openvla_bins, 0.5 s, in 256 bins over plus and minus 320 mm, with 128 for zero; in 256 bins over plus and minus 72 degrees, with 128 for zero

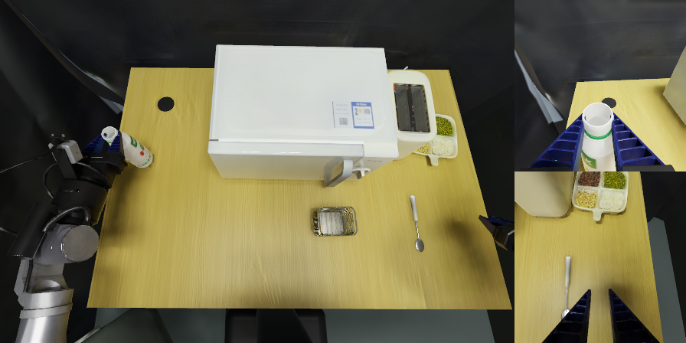R 574 116 592, 1 -33 95, 100 2 0, 25. L -368 -95 603, 3 -87 48, 100 3 -1, 33. Camera 750, 0 -28 -96

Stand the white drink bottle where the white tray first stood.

128 128 128 128 128 128 63 128 128 125 128 128 128 73
